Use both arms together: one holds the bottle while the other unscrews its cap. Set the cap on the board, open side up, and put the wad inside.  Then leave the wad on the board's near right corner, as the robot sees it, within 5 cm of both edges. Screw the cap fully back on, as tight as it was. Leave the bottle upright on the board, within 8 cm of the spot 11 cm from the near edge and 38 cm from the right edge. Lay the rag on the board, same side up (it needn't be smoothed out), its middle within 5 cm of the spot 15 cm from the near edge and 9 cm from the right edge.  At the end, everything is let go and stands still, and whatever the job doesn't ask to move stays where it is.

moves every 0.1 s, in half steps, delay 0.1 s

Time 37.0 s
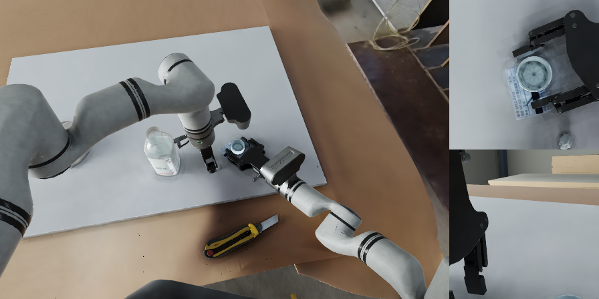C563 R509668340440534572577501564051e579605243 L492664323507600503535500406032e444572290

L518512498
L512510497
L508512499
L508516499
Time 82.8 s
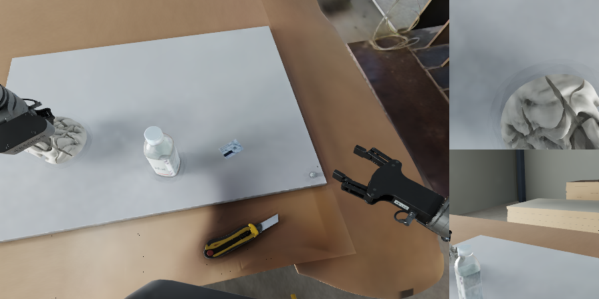C563 R556612302431526568570500571062e621550210 L388649341485595527416502446010e394554269

L542500531504512500491e514512517
L585498561508522497491e528526531
L632496584511534495491e543536543
L674490597513542494491e562542553
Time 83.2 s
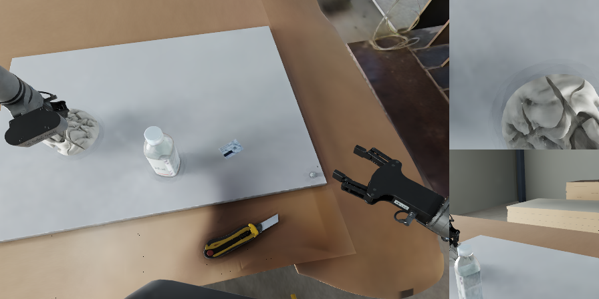C563 R556612302431526568570500571062e621550210 L400648349489594532410504456010e398557273

L708484595515548494491e581546559
L737476586517552494491e597546557
L755474564515554494491e615544553
L768474538514556496491e630540546
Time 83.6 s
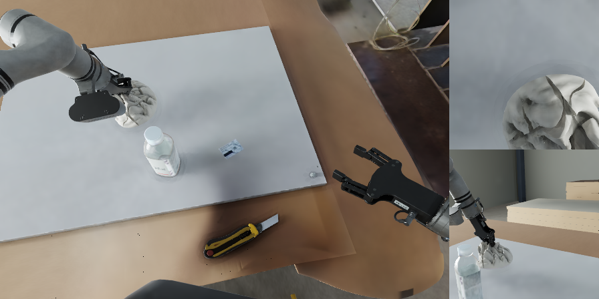C563 R556612302431526568570500571062e621550210 L441644368505590544401510490010e414565284

L771476510512556499491e639536533
L761482478510554501491e641530516
L746490450508552503491e637526501
L721498427507548505491e629522487
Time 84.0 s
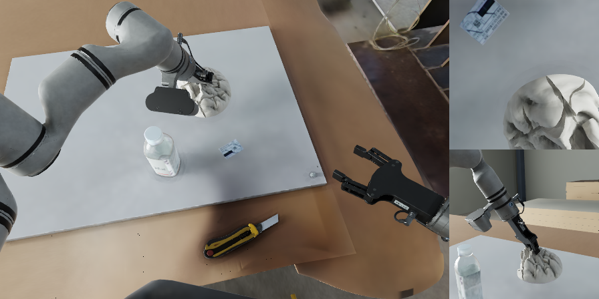C563 R556612302431526568570500571062e621550210 L500638368525585546406509534010e444572289

L688508414503544508491e616518477
L653514410501538510491e601514470
L619518416501532508491e579512471
L585516432501524508491e555510474
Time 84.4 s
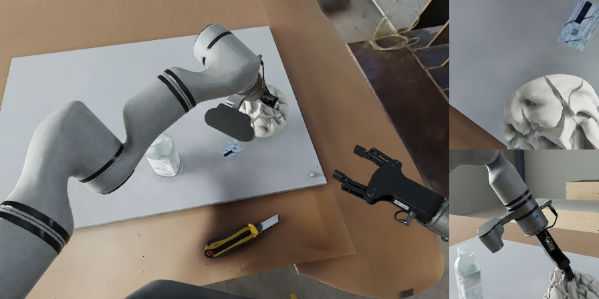C563 R556612302431526568570500571062e621550210 L530639353531586541418503556010e463575286

L544514459501514506491e532506484
L518506482500506502491e513504492
L502504496
hold
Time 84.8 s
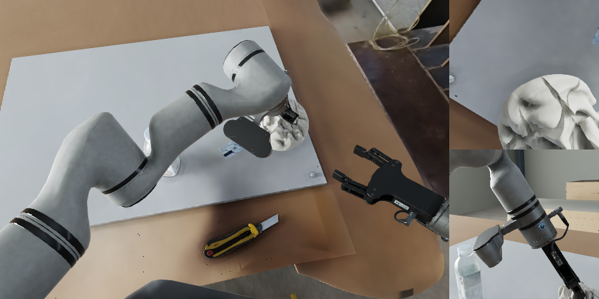C563 R556612302431526568570500571062e621550210 L538641346532586538423501563010e469576283

L500504498
L500504498
L500504498
hold
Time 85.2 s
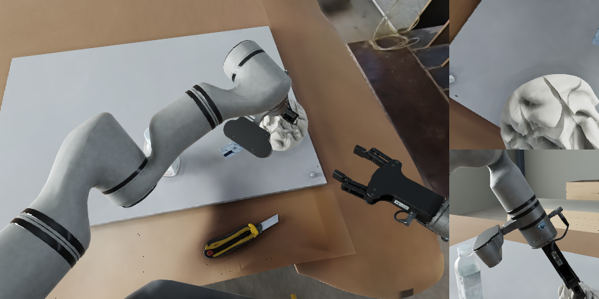C563 R556612302431526568570500571062e621550210 L538641346533587538423501564010e469576283

hold
hold
hold
L500510500
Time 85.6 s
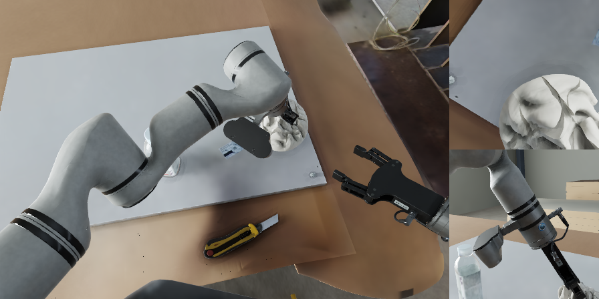C563 R556612302431526568570500571062e621550210 L538641346532587538423501564010e469577283

L500520500
L500526500
L500526500
L500526500
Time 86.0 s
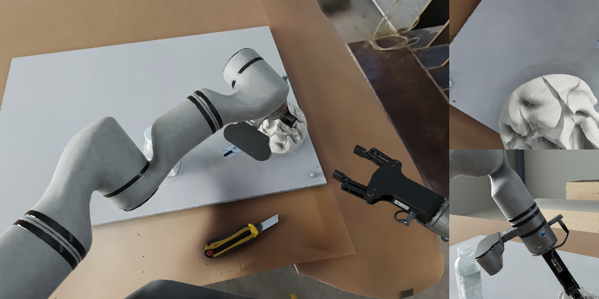C563 R556612302431526568570500571062e621550210 L538645346533587538423501563010e469578282

L498526500
L498526500
L500524500
L500524498
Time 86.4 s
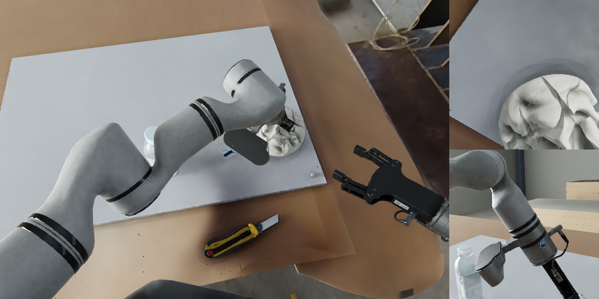C563 R556612302431526568570500571062e621550210 L538650346533587538423501563010e470580281

L500524500
L498526500e500498502
L500526500e500498502
L500522502
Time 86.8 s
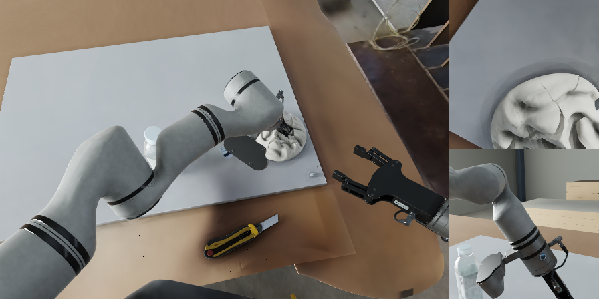C563 R556612302431526568570500571062e621550210 L538656346532587538423501564010e470581280

L500520502
L502514498500500500540
L500506496500500502540
L498504496500500502540
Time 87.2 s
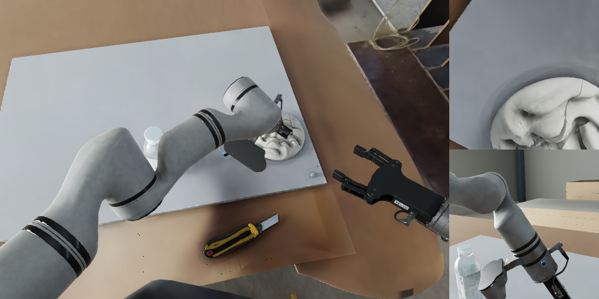C563 R556612302431526568570500571062e621550210 L538658346533586539423501563026e471581280

L500504496498500502526
L500502498500500500513
L502498498500500500505e496500502
hold
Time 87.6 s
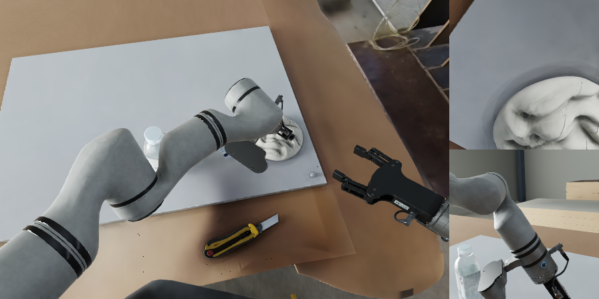C563 R556612302431526568570500571062e621550210 L538659346532586538423501564062e471581280

hold
hold
L498490500
L498480498
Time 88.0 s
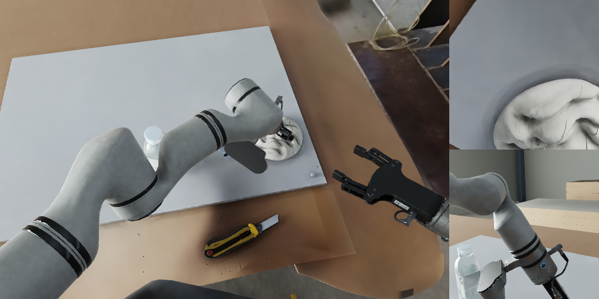C563 R556612302431526568570500571062e621550210 L538659346532587538423501563062e471581280

L494478497
L494478497
L493480495
L495478494
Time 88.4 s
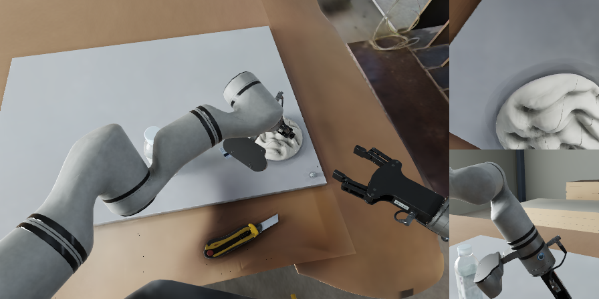C563 R556612302431526568570500571062e621550210 L538654345532587538423501563062e468580281

L493480495
L494478497e481488514
L494478497e481486514
L494476497
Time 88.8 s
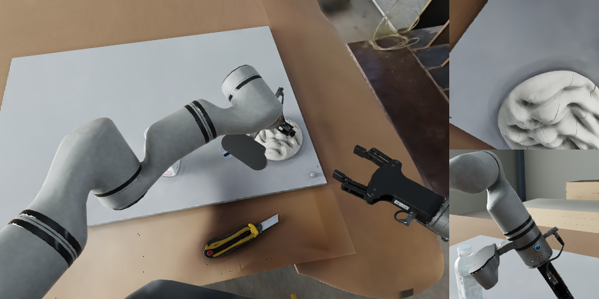C563 R556612302431526568570500571062e621550210 L536650344532587538423500563062e466579283

L495478494
L495480494
L498490496
L500496498
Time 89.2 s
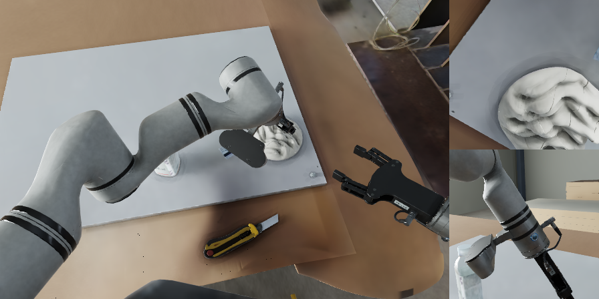C563 R556612302431526568570500571062e621550210 L536645343532587539423500563062e464578285

hold
hold
hold
hold
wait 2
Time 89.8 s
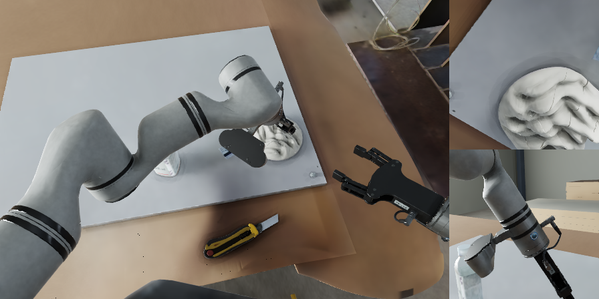C563 R556612302431526568570500571062e621550210 L536645343532587538423500563062e464578285

hold
hold
hold
hold
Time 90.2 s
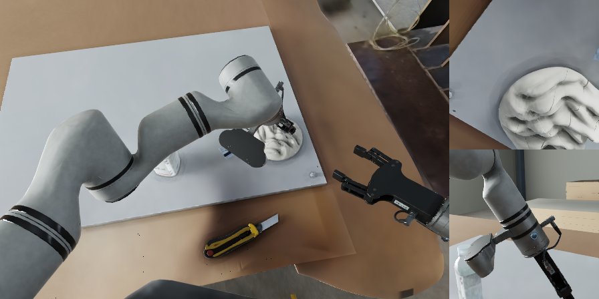C563 R556612302431526568570500571062e621550210 L536645343532587538423500563062e464577285

hold
hold
hold
hold
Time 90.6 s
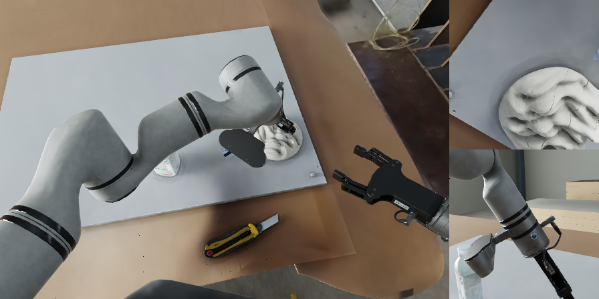C563 R556612302431526568570500571062e621550210 L536645343532587538423500563062e464577285

done
